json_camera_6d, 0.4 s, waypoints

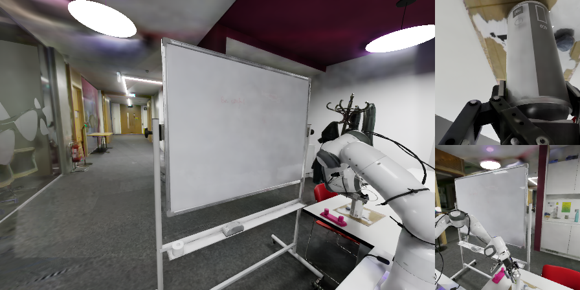R 1009 397 1087, 56 77 31, -32 -15 94, 67. Camera 639, 4 -99 -14
{"arm": {"position": [1.009, 0.397, 1.087], "rotation": [-0.767, 0.620, -0.165, -0.321, -0.147, 0.936], "gripper": 0.067}}

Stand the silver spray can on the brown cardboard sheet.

{"arm": {"position": [1.008, 0.392, 1.085], "rotation": [-0.766, 0.619, -0.171, -0.322, -0.139, 0.937], "gripper": 0.088}}
